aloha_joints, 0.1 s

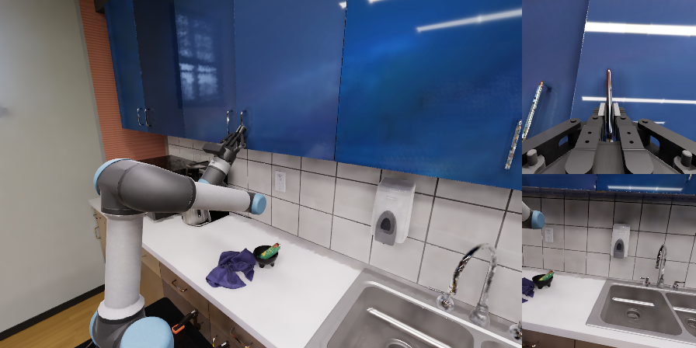R joints -173 -79 102 -247 -93 -3, 526 191 648, 71 4 71, 6 -100 0, 8. Camera -179 -533 751, 72 64 -27, 66 -75 0
[-3.013, -1.379, 1.773, -4.319, -1.621, -0.045, 0.09]

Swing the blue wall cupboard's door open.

[-3.046, -1.445, 1.852, -4.331, -1.554, 0.021, 0.00]
